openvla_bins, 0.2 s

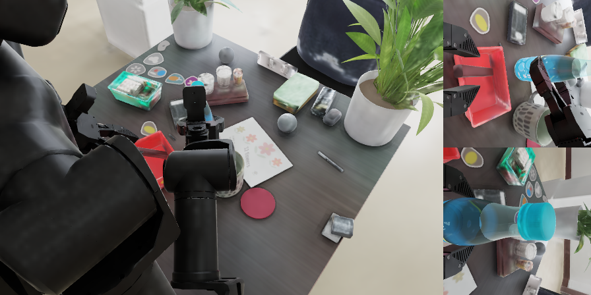R -58 -72 941, -9 -30 95, 99 -8 7, 65. L -226 -1 894, 66 22 72, 37 74 -56, 46. Camera 790, 0 -61 -79

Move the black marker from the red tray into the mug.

132 115 112 126 128 128 60 128 128 128 128 128 128 106
